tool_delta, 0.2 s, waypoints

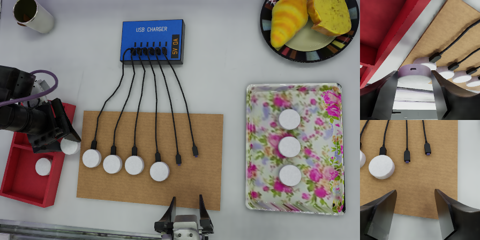R -107 644 -116, -10 36 93, 100 4 9, 60. L -420 641 23, 7 99 -8, 90 -3 44, 49. Camera 705, -19 98 11, 98 19 0

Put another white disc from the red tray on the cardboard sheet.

R500500500500500500499 L438554491500499510485
